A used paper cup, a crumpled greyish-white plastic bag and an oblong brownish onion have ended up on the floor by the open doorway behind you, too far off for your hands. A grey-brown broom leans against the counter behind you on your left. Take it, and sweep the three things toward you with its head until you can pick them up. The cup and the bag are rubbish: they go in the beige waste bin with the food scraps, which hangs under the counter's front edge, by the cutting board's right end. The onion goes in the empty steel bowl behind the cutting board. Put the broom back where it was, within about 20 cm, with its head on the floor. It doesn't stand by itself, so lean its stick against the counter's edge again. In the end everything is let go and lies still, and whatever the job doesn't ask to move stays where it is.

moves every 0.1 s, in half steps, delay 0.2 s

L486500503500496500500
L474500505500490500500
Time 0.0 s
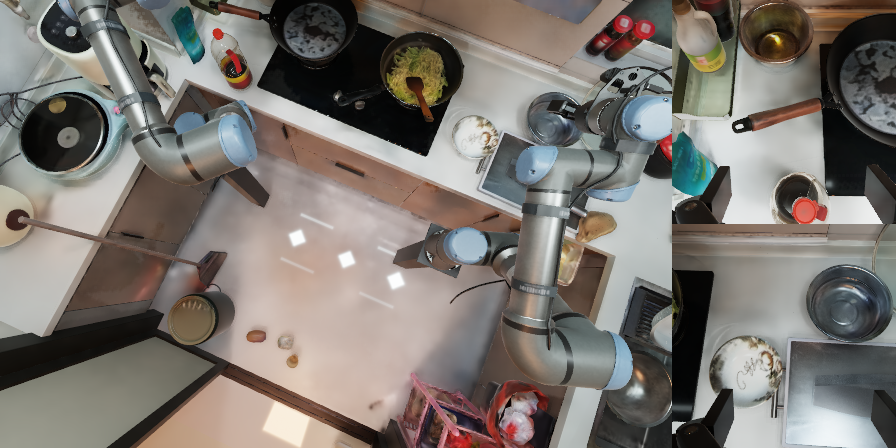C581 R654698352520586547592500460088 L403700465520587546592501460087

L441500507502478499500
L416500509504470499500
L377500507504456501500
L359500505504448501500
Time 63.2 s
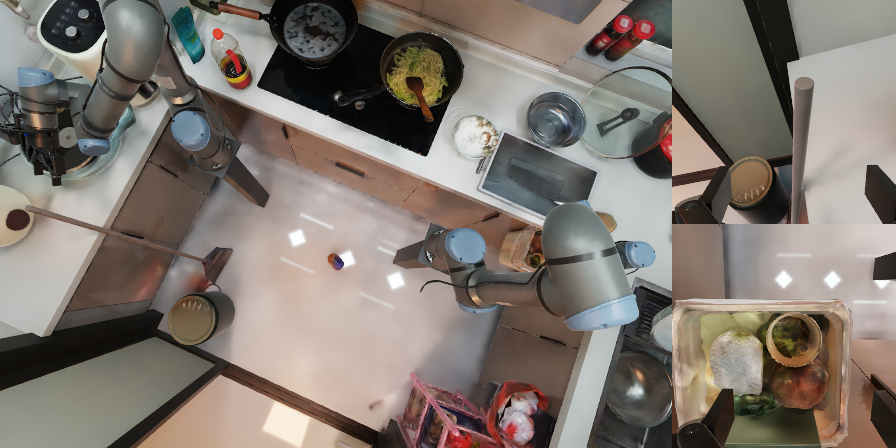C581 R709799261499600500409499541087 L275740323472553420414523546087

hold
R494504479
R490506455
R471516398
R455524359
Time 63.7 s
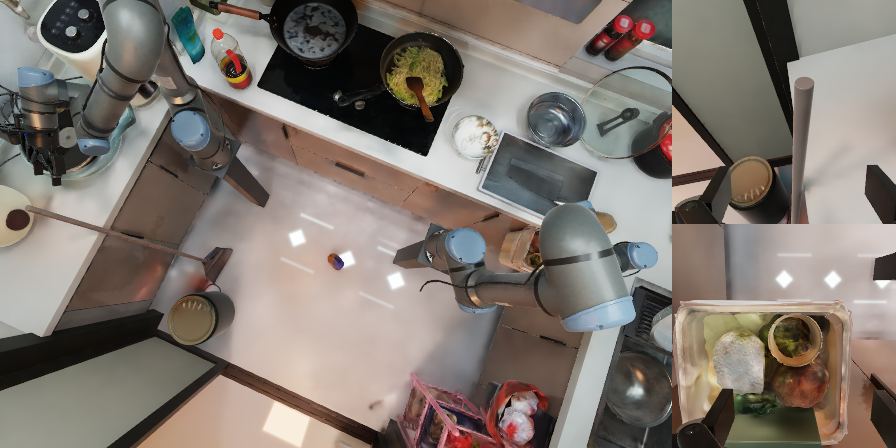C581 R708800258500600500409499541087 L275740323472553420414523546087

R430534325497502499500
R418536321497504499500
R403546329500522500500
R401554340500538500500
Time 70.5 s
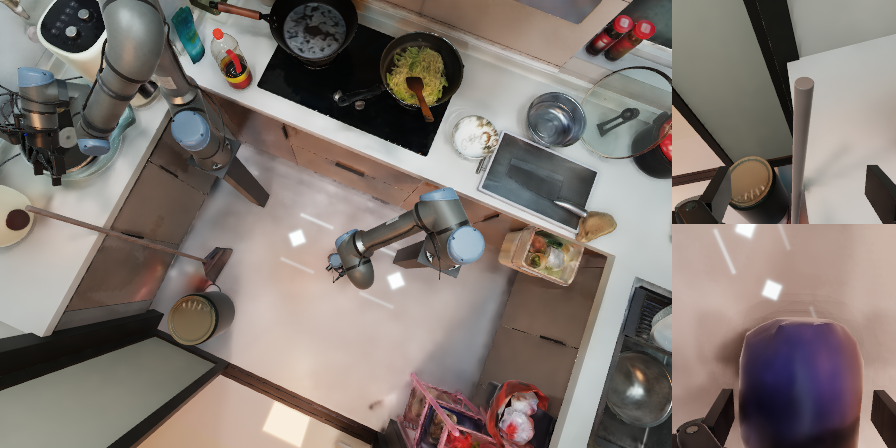C581 R498999268500600500427501431087 L275740323472553420414523546087

R498500501500500500460
R498500501500500500460
R500500500501500502460
R500500500501500502460
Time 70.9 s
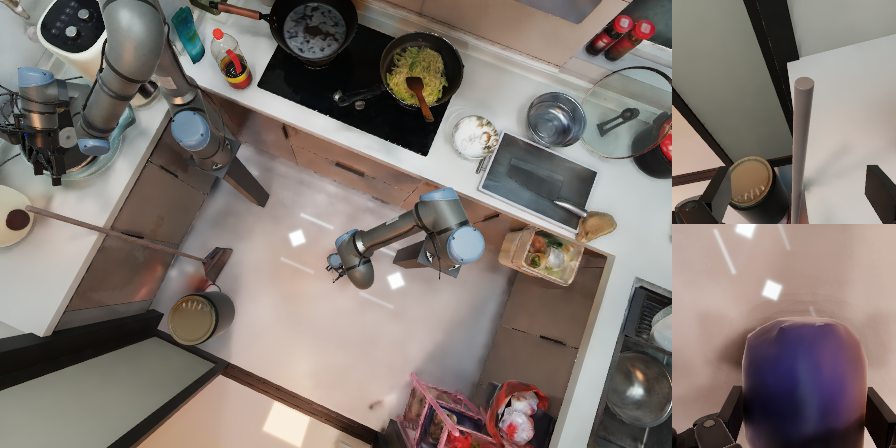C581 R498999268501600500427501431076 L275740323472553420414523546087

R500500500500500500460
hold
hold
hold
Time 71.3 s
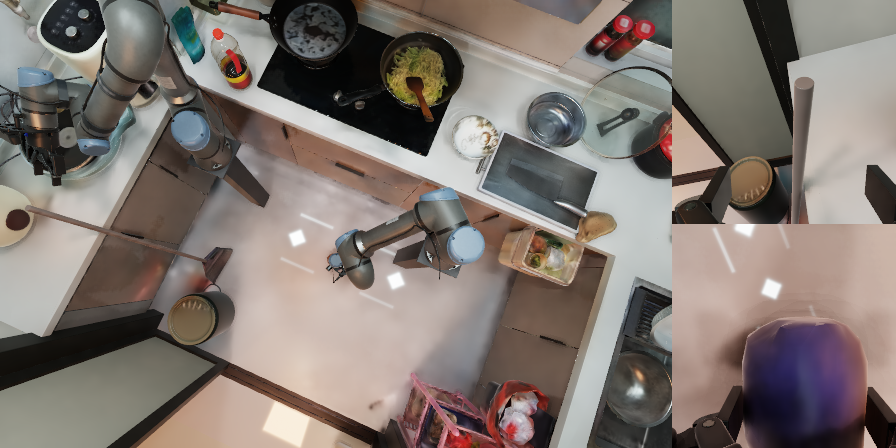C581 R498999268500600500427500431076 L275740323472553420414523546087

hold
R500484500
R500470500
R496424499
R492392496
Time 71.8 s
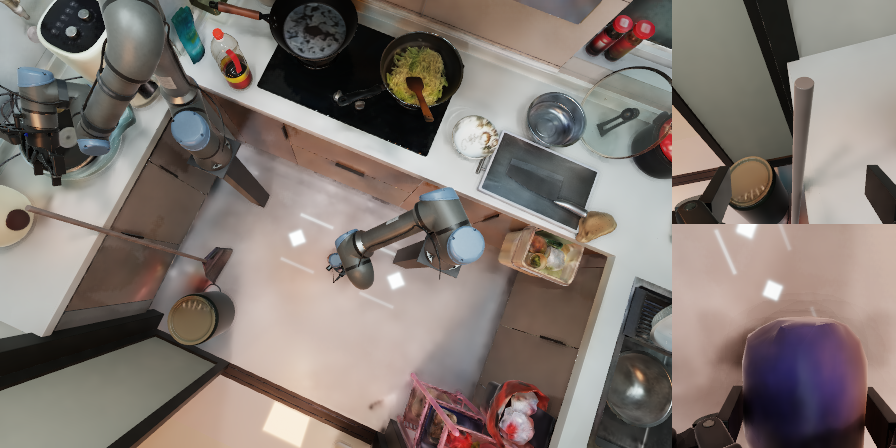C581 R499997269501600500427501431076 L275740323472553420414523546087

R494370477501496502490
R497374456501494502490
R505390413501488502490
R511402385501484502490
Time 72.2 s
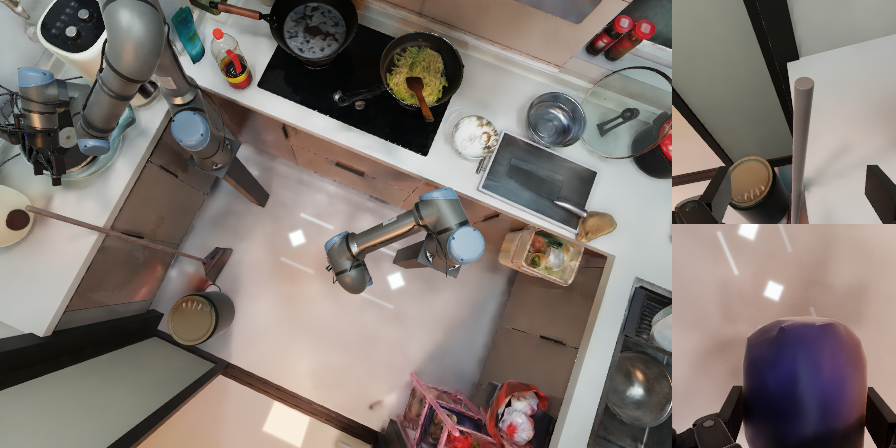C581 R499978265501600501429501430076 L275740323472553420414523546087

R521416360499480503490
R530416359498480501490
R542418359498480501490
R549418361500480500490
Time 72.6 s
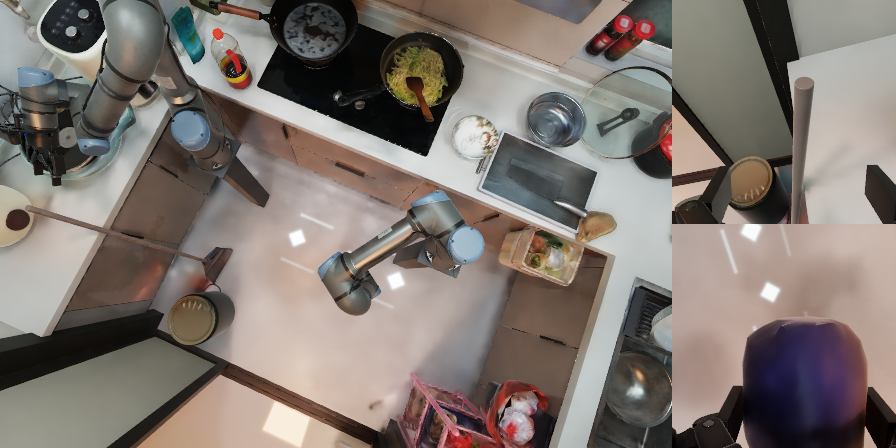C581 R504960240501600500438501421076 L275740323472553420414523546087

R559418365501480502490
R563418370501480502490
R576416374499480503490
R581418379498480501490
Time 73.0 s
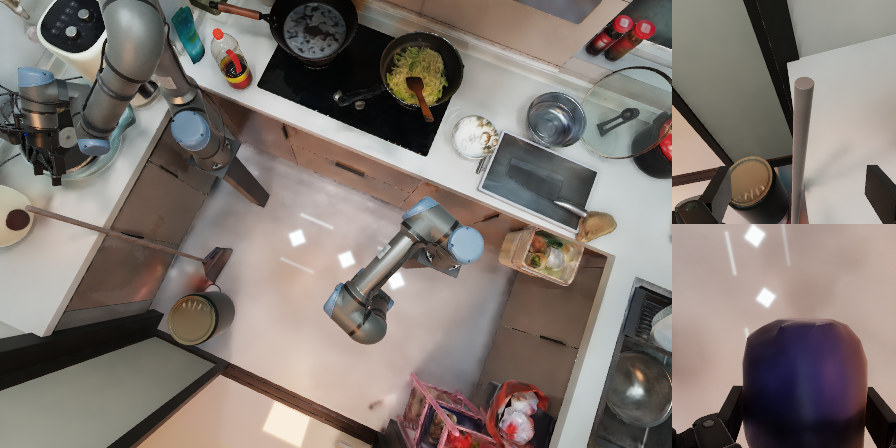C581 R514947219500600501447501415076 L275740323472553420414523546087

R592418385498480501490
R596418390500480500490
R606416400500480500490
R610416405500480500490
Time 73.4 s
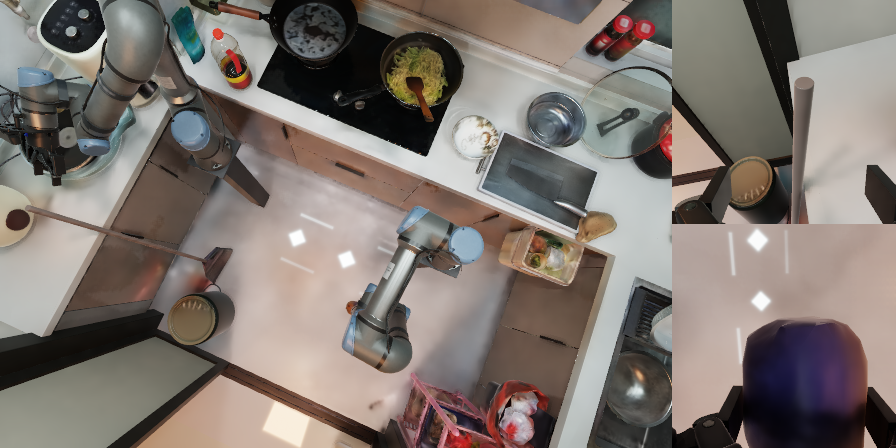C581 R530933199500600501459501409076 L275740323472553420414523546087

R615420418498480501490
R612424423498482501490
R586442445498486501490
R562458460500490500490
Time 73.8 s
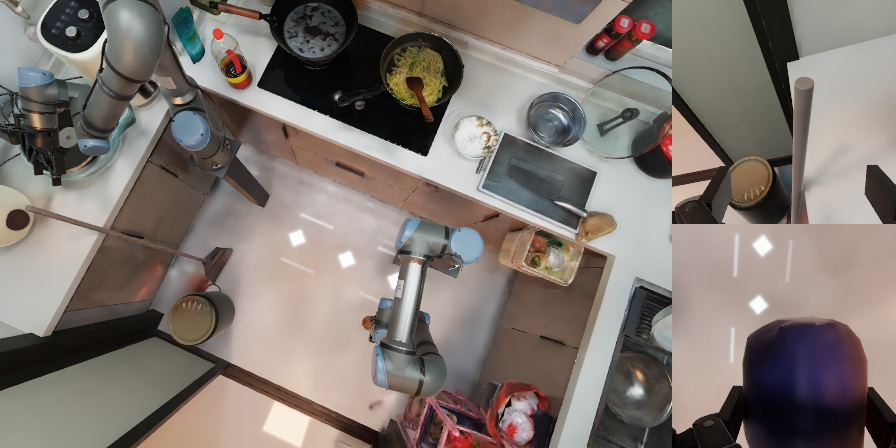C581 R551918183500600501470501404076 L275740323472553420414523546087

R528480483
R514490491
hold
hold
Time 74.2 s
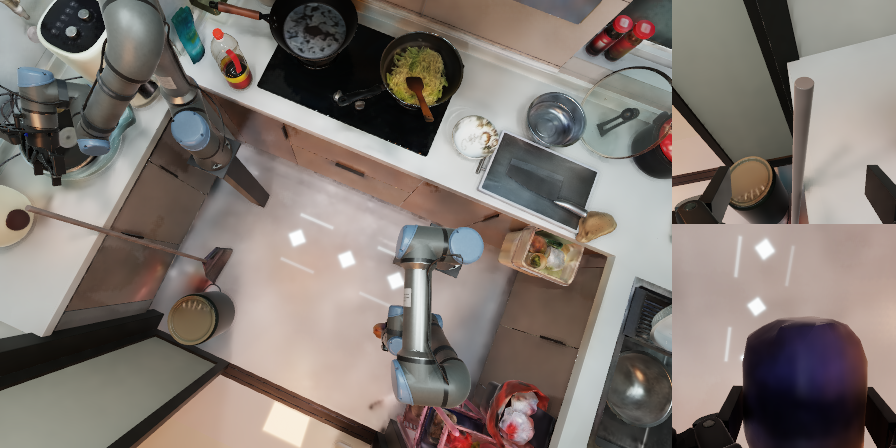C581 R558913179500600501475501403076 L275740323472553420414523546087

R516486492498504501490
R531474486498508501490
R570442475498516501490
R597422467501522502490
R632396465501528502490
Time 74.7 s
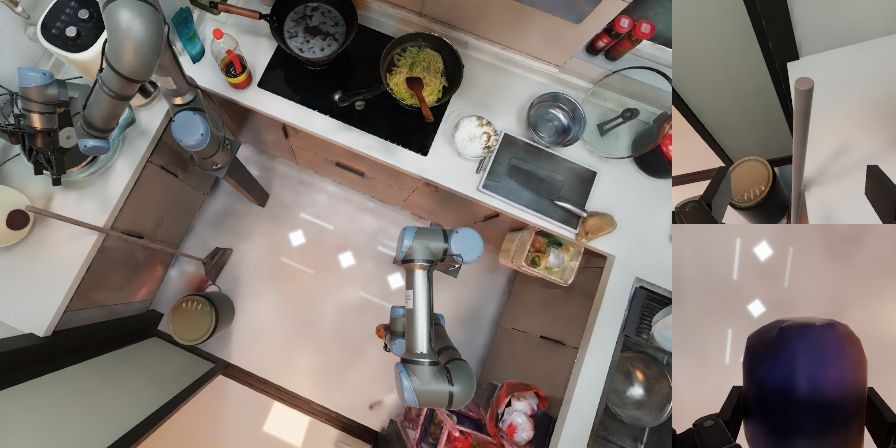C581 R563909177500600501470501405076 L275740323472553420414523546087

R643390467500532500490
R652382479498532501490
R653382487498532501490
R652382502499532503490
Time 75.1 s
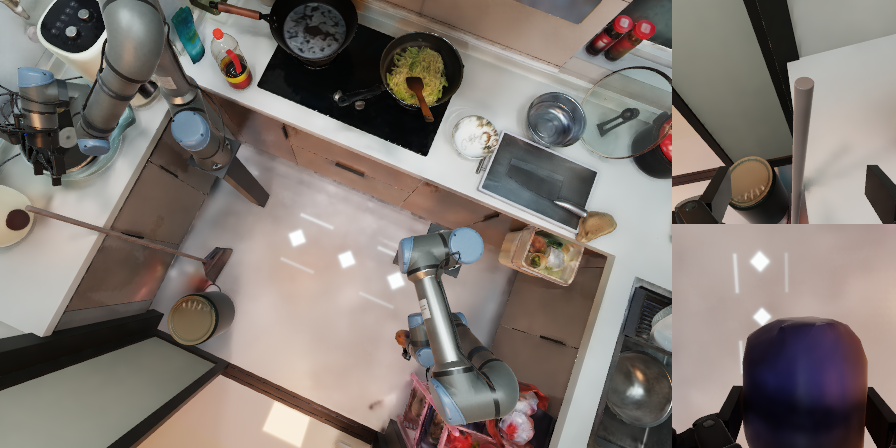C581 R589890171500600501452501412076 L275740323472553420414523546087

R652382508498534501490
R651382522500534500490
R651382528500534500490
R647382542500534500490
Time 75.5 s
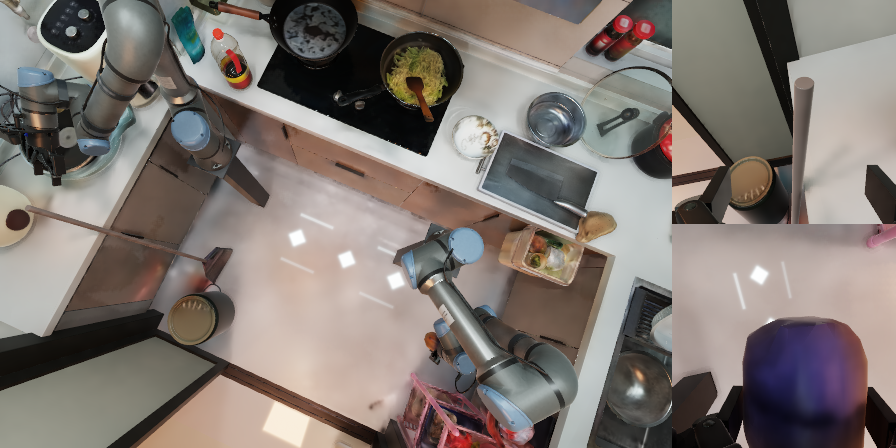C581 R616868173499600501435500424076 L275740323472553420414523546087

R616404537501522497490
R566442525502508495490
R524480506
R505496502
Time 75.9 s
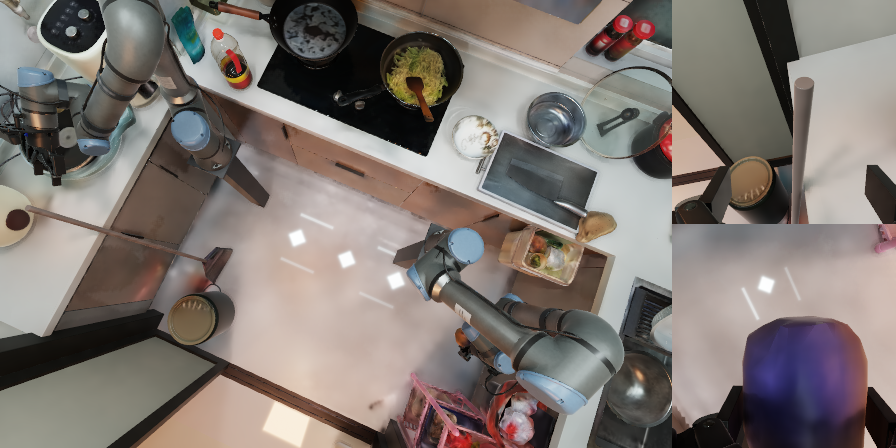C581 R638851179501600502424502435076 L275740323472553420414523546087

hold
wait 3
R515488505500492500490
R528476511498486501490
R558448530498466501490
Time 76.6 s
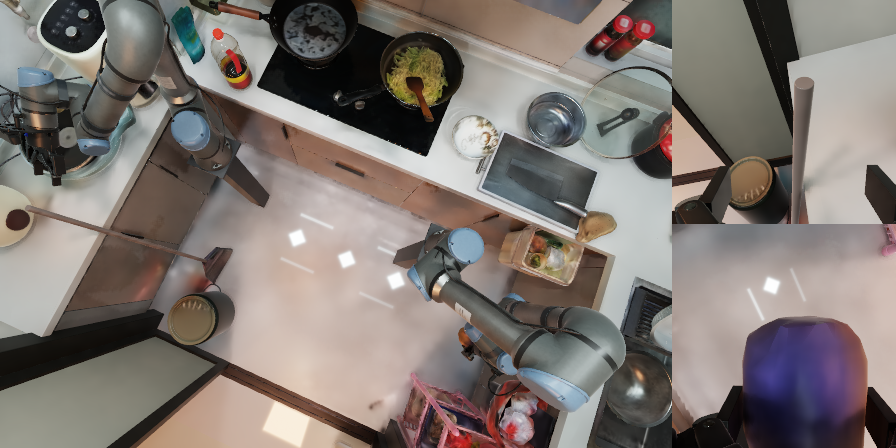C581 R639850180501600502425503434076 L275740323472553420414523546087

R578430546498452501490
R602406565500434500490
R608398575498428501490
R611388587498424501490
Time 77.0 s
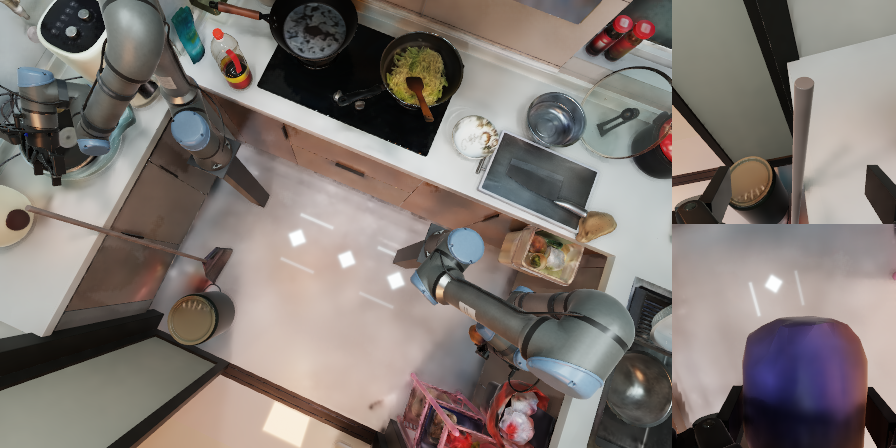C581 R652838187500600502446502416076 L275740323472553420414523546087

R607388595497424499490
R599388602499424498490
R594388606497424499490
R584388614498424501490
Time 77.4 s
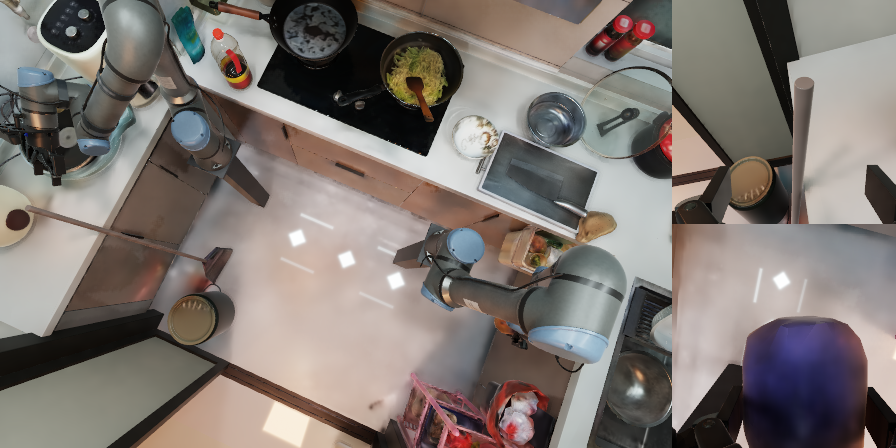C581 R671818204500600501492501400076 L275740323472553420414523546087

R577388619497424499490
R566396629499424498490
R560402636499424498490
R550414648500424500490
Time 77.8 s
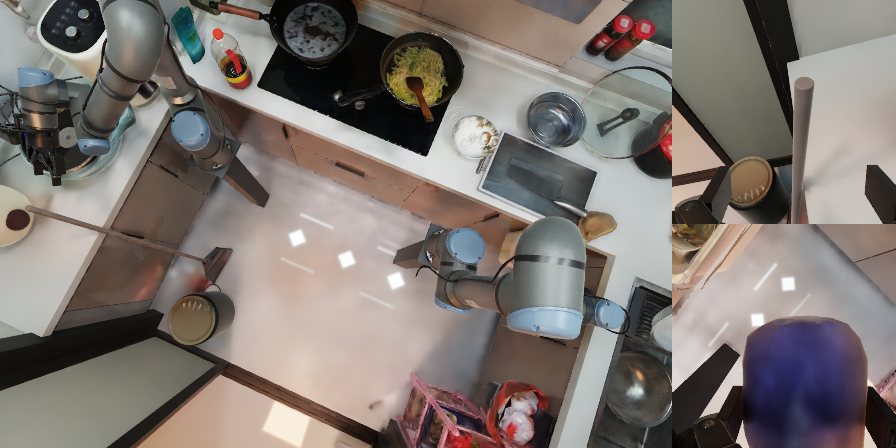C581 R686798226500600500540500408076 L275740323472553420414523546087

R545420654500424500490
R539428660500424500490
R540430662500424500490
R538430663500424500490
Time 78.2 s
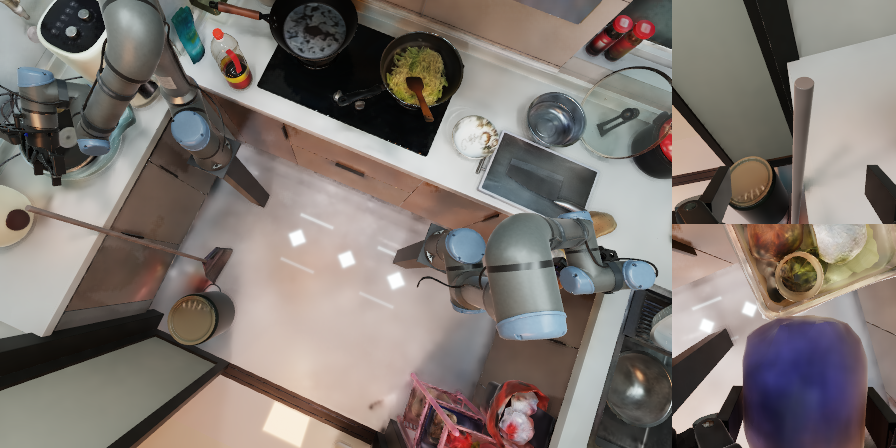C581 R694783254500600500578500438076 L275740323472553420414523546087

R538430663500424500490
R538432663499422498490
R539434665500422500490
R534444664500422500490
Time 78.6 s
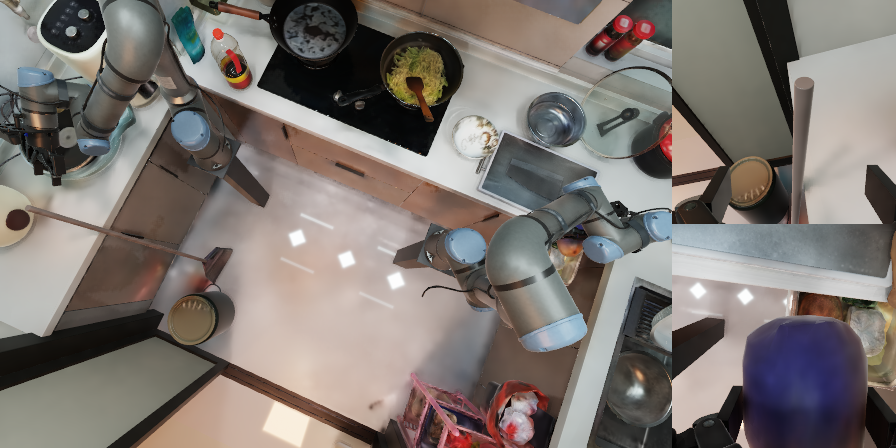C581 R702769288500600500599500489076 L275740323472553420414523546087

R531454666500424500490
R524474666500422500490
R523484668500422500490
R521494669500420500490
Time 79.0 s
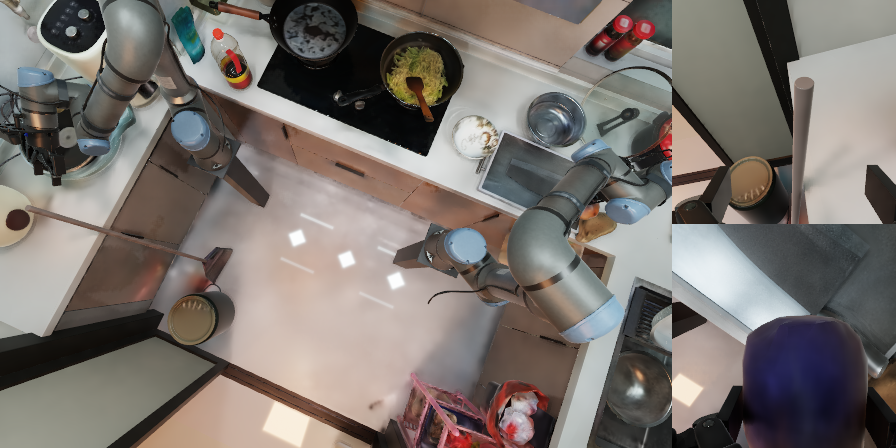C581 R707761314501600500595499531076 L275740323472553420414523546087

R519496670500420500490
R519498668500420500490
R519498668498420501490
R518500666498424501490
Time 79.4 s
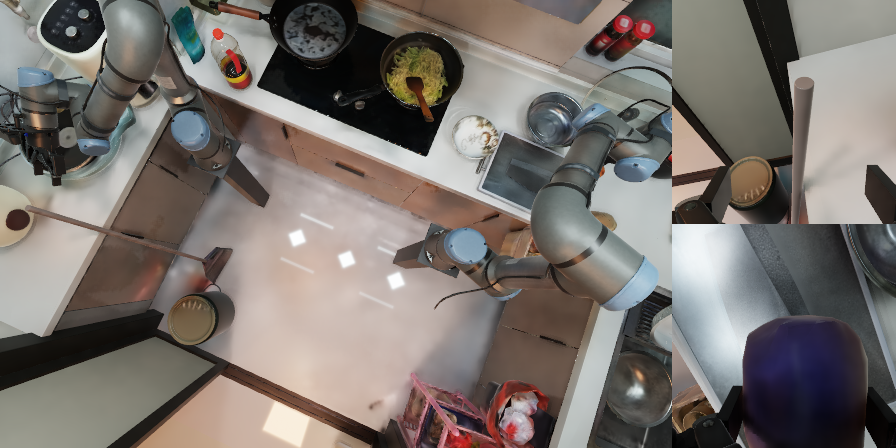C581 R711760345500600501567499574076 L275740323472553420414523546087

R517504664500426500490
R516514648500442500490
R513522636500454500490
R509532605498476501490
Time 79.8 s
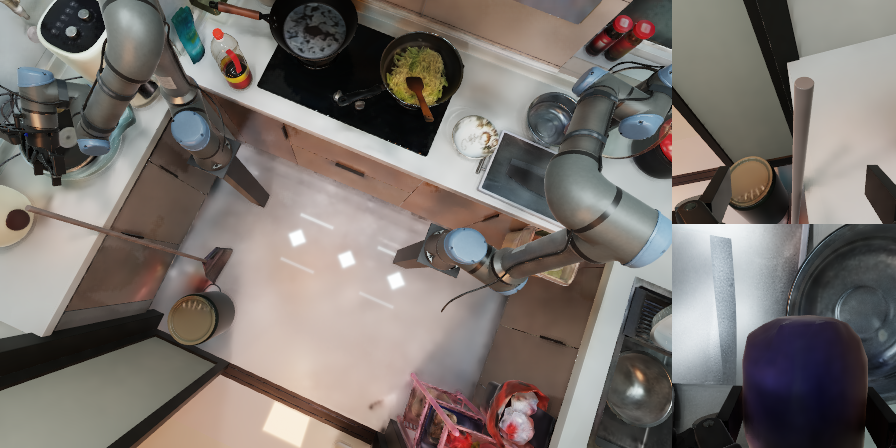C581 R714760375500600501527499596076 L275740323472553420414523546087

R506536587500488500490
R503530554
R504520539
R502510516
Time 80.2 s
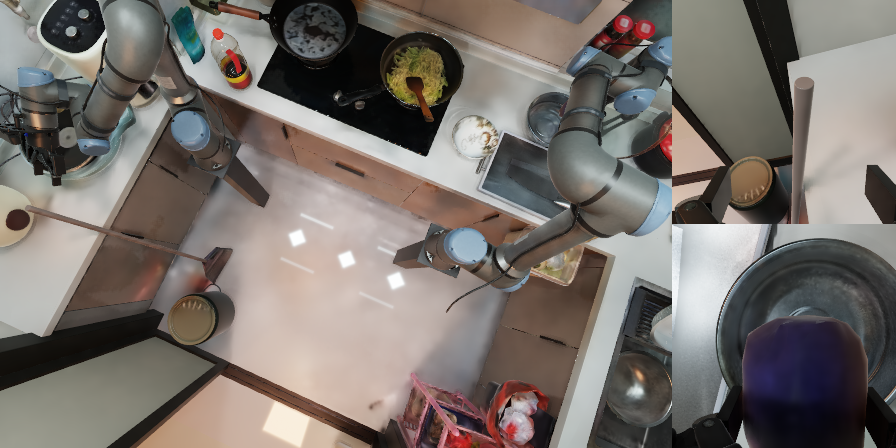C581 R715766392500600500516500599076 L275740323472553420414523546087

R501506508
hold
hold
R499514503
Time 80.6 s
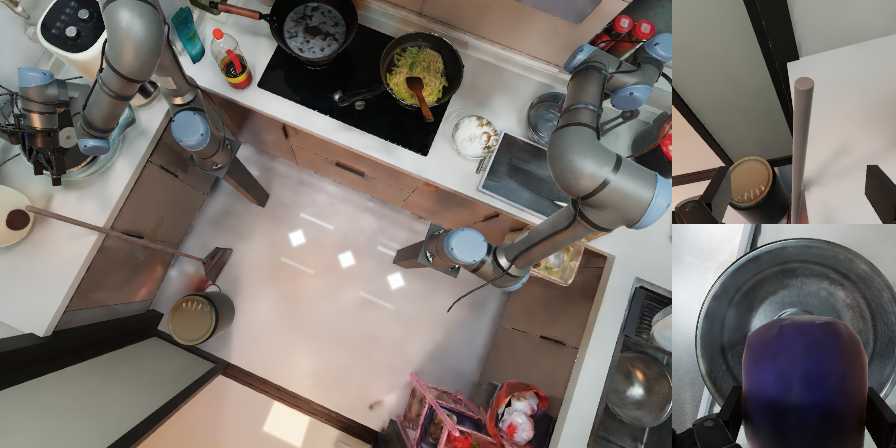C581 R715767394500600501516499599076 L275740323472553420414523546087

R499526503
R498558505
R496578506
R495596508
R494596507
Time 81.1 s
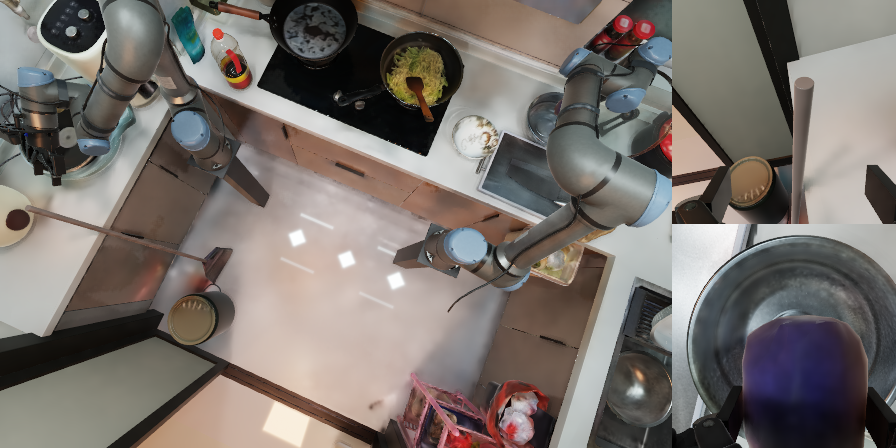C581 R715775394500600501516499599076 L275740323472553420414523546087

R496588506
R497576503
R499556503
R500546500
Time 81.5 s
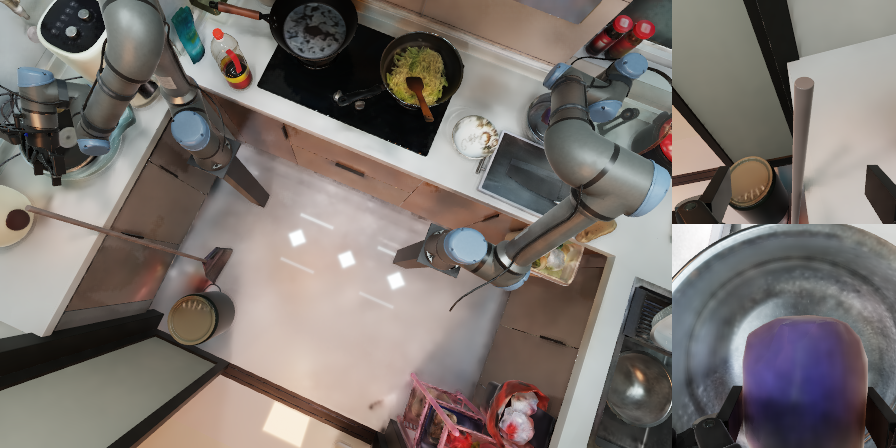C581 R714791396500600501516499599076 L275740323472553420414523546087

R500530500
R499524498
R499512498
R499508498
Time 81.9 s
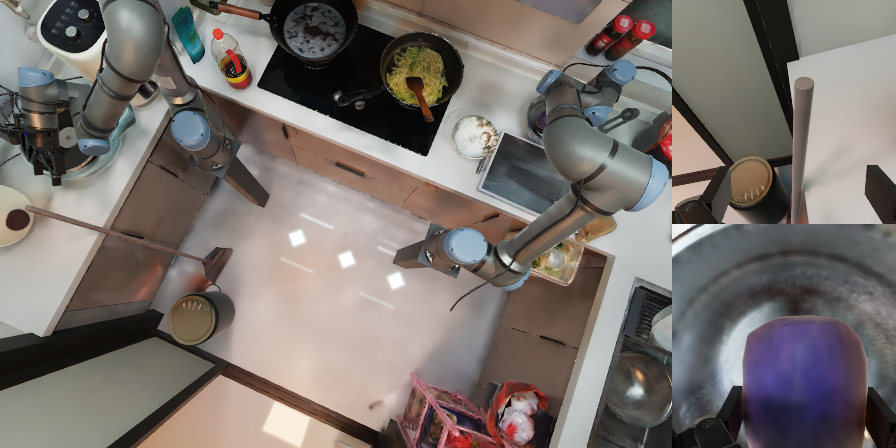C581 R714797396500600501516499599076 L275740323472553420414523546087

hold
hold
R500502500500500500514
R500500500500500500512
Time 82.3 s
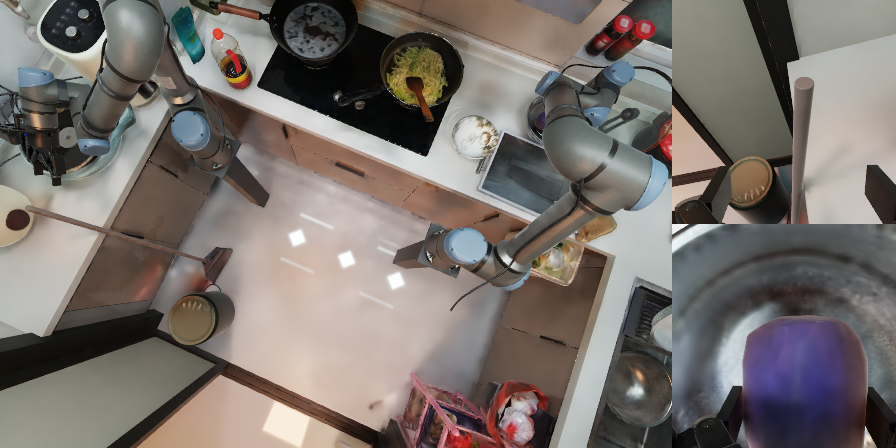C581 R714797396500600501516499599076 L275740323472553420414523546087

R500500500500500500512
R500498500500500500508
R500488500
R500476500
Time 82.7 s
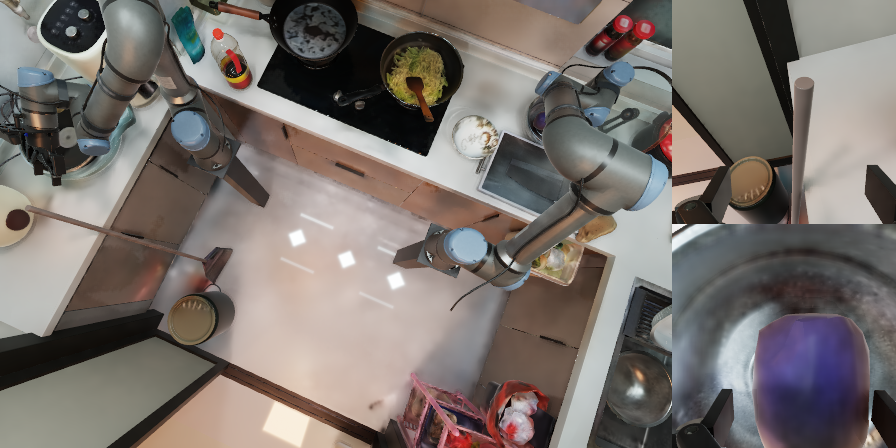C581 R714798396500600501516499599088 L275740323472553420414523546087

R501440502
R501414502
R501380502
R501366502
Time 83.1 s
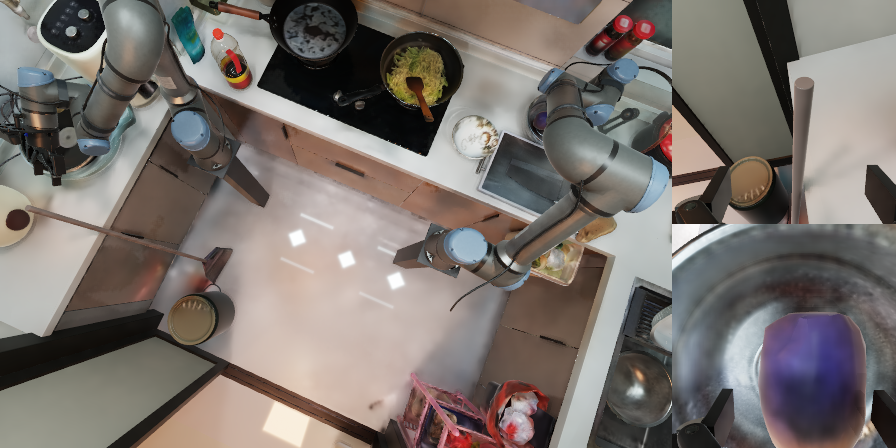C581 R714787395500600500516500599087 L275740323472553420414523546087

R503352503
R501354502
R501386502
R500418500
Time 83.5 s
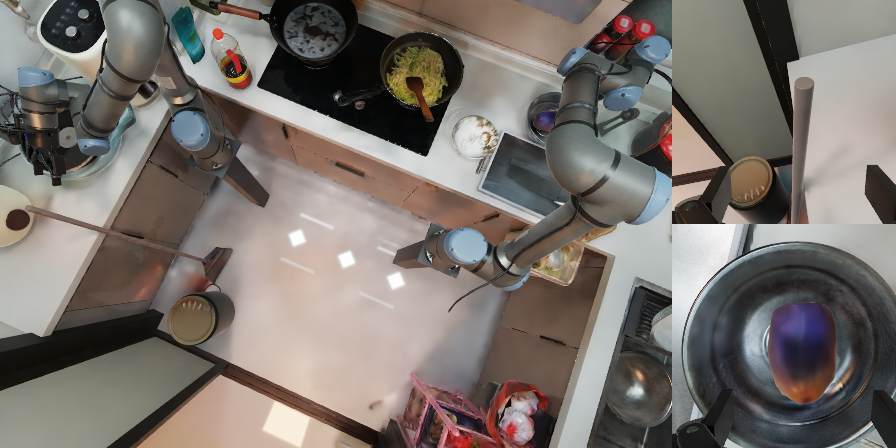C581 R714763396500600500516500599087 L275740323472553420414523546087

R501460502
R501478502
R500494500
R500496500
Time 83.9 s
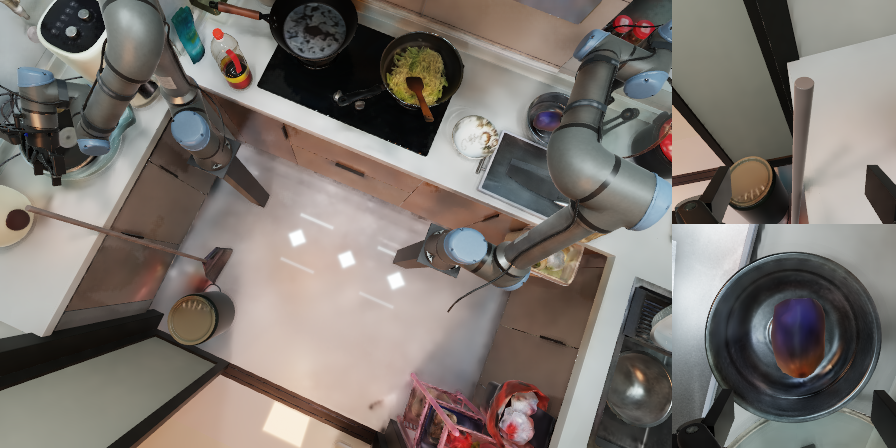C581 R714755396500600500516500599087 L275740323472553420414523546087

R500496500
hold
hold
hold
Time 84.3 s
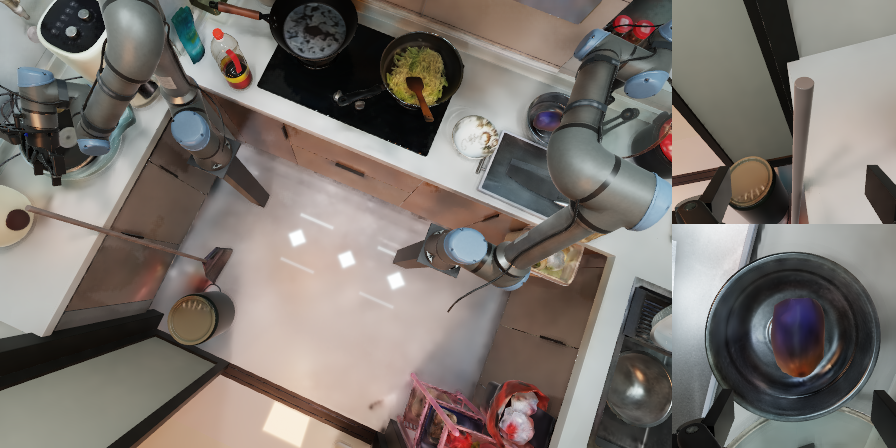C581 R714755396500600500516500599087 L275740323472553420414523546087

hold
hold
hold
hold
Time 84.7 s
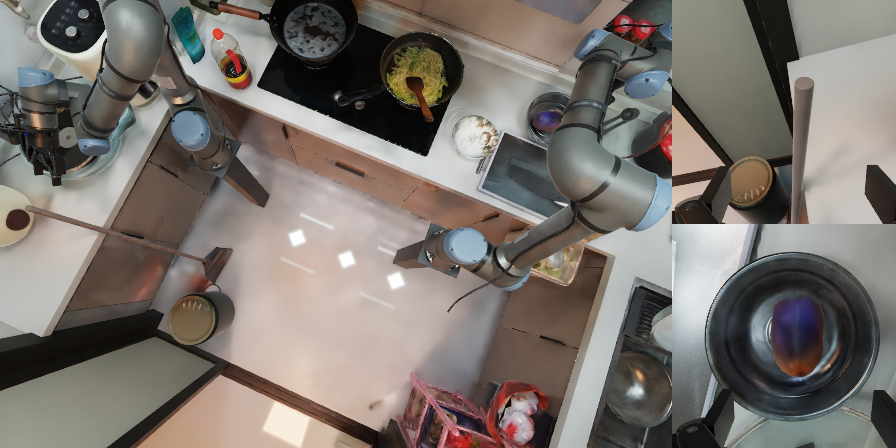C581 R714755396500600501516499599087 L275740323472553420414523546087

hold
hold
hold
hold
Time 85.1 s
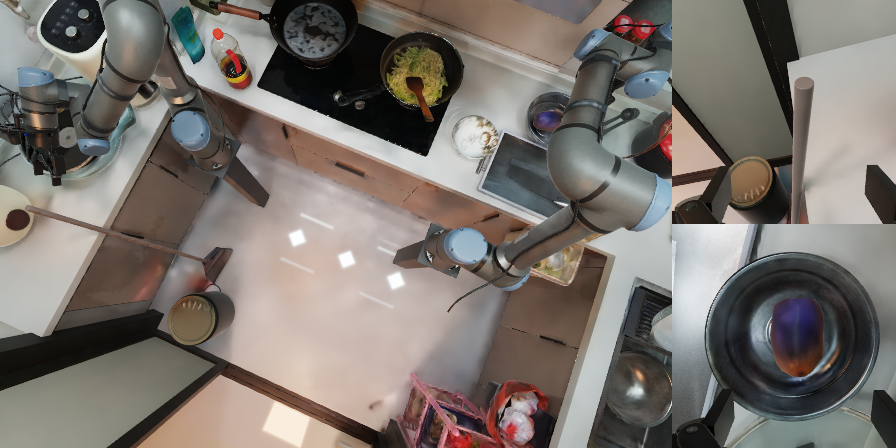C581 R714755396500600501516499599087 L275740323472553420414523546087

done
